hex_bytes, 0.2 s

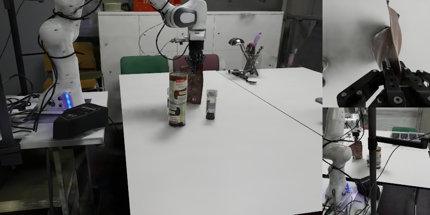R 170 307 1303, 0 100 0, 77 0 64, 12. Camera 465, 0 36 93, 100 1 0

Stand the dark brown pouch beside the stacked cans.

7E97E672C7FA7FD7F3FFE
